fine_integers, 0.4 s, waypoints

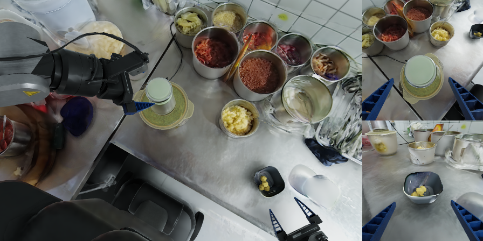R 279 -396 68, 57 74 -36, 79 -61 0, 100. L 362 197 323, 48 -45 -75, -69 -72 0, 100. Camera 223 4 839, 20 11 -97, 49 -87 0
27876,-39557,6838,-20144,-9862,-13905,10031,36249,19676,32286,25232,-10133,9491,10015

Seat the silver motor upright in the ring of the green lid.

27883,-39555,6840,-20140,-9872,-13903,10098,36169,19992,32860,25336,-9995,9696,10092
